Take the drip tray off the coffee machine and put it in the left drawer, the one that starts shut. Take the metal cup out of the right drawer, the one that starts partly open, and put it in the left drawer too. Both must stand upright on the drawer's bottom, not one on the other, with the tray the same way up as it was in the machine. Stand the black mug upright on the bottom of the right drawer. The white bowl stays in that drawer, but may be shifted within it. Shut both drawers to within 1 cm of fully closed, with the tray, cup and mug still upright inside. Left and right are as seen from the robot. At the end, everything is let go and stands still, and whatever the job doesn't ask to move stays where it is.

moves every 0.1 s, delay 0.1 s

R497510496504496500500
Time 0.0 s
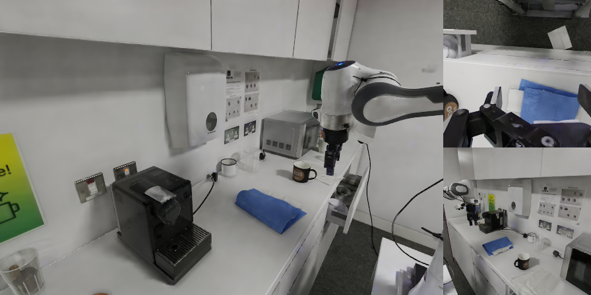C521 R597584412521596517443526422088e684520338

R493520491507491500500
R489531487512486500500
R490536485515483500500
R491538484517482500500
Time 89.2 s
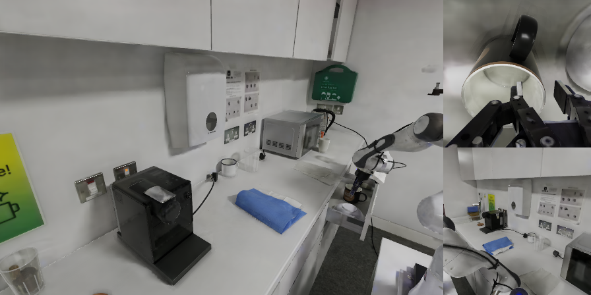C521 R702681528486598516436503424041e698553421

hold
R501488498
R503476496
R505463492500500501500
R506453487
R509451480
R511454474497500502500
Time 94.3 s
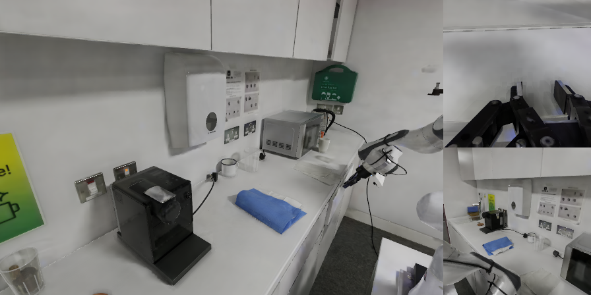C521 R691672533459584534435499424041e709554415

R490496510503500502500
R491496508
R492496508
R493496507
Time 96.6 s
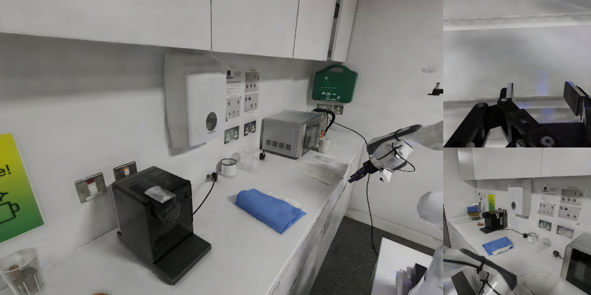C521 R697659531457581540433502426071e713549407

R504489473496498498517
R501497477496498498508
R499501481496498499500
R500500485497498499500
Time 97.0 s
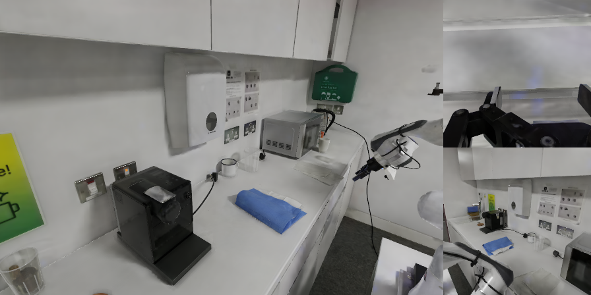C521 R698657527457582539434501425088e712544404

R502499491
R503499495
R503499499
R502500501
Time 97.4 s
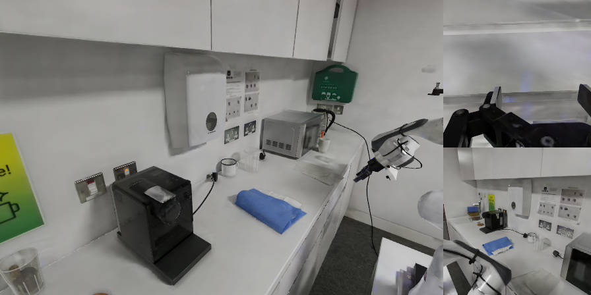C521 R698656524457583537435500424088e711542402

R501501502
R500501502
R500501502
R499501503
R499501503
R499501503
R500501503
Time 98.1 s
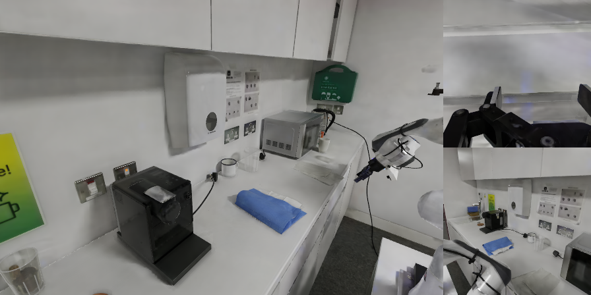C521 R698656524458583536435500424088e711542402

R500500503
R501500503
R501500503
R501500502
hold
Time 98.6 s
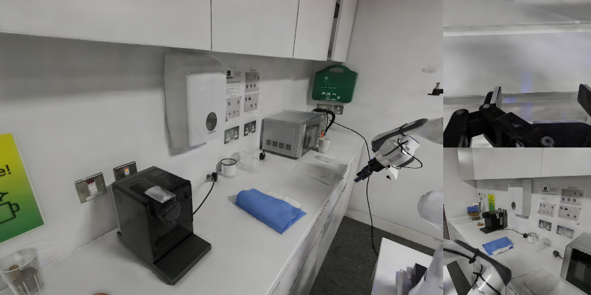C521 R698656524458583537435500424088e711542403

hold
hold
hold
hold
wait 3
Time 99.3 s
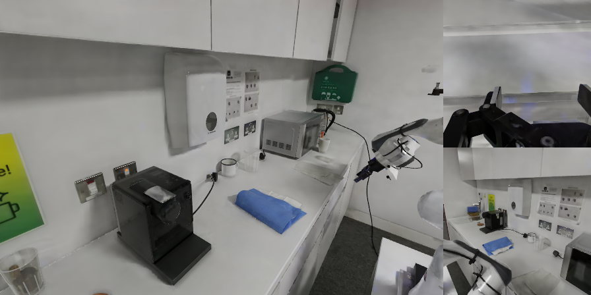C521 R698656524457583537435500424088e711543403

hold
hold
hold
hold
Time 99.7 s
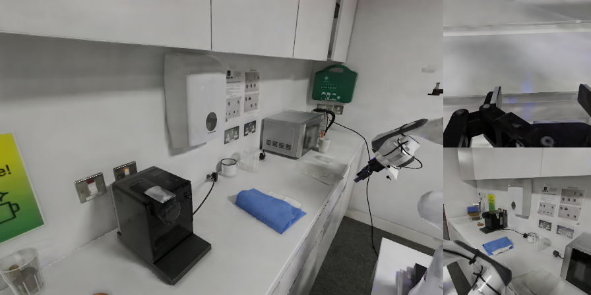C521 R698656524457583537435500424088e711543403

hold
hold
hold
hold
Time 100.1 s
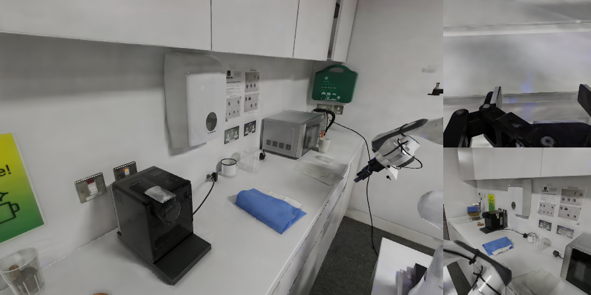C521 R698656524457583537435500424088e711543403

hold
hold
hold
hold
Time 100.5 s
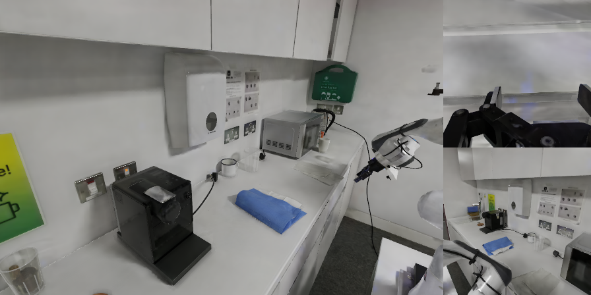C521 R698656524457583537435500424088e711543403

done
